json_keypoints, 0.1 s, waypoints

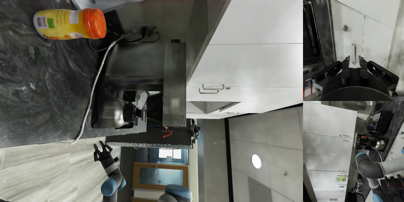R 617 -337 -89, 69 43 -58, -49 -32 -81, 32. Camera 186 550 342, 69 -72 -9, 7 -5 100
{"arm": {"points": [534.2, -388.5, -18.7, 629.7, -328.9, -67.7, 604.4, -345.2, -109.6]}}

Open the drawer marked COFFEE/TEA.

{"arm": {"points": [536.1, -386.3, -25.3, 631.6, -326.5, -74.0, 606.1, -342.5, -116.1]}}
